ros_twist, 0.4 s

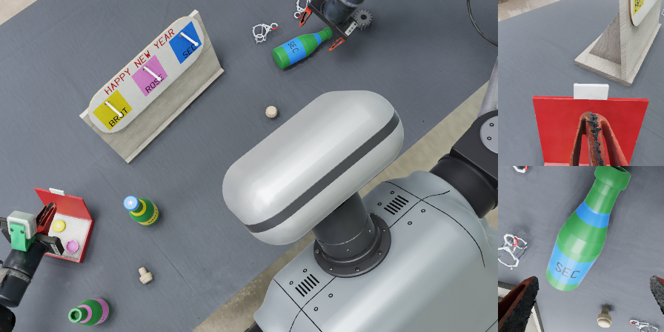R 405 -350 101, 15 27 -95, -96 -18 -20, 78. L 456 336 124, 56 -73 -39, -79 -61 0, 0. Camera 90 121 1064, 18 -15 -97, -64 -76 0

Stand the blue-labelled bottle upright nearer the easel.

right_twist: {linear: {x: 0.037, y: -0.010, z: -0.034}, angular: {x: 0.03, y: 0.46, z: -0.86}}
right_gripper: {position: 0.078}
left_twist: {linear: {x: 0.000, y: 0.000, z: 0.000}, angular: {x: 0.00, y: 0.00, z: 0.00}}
left_gripper: {position: 0.000}
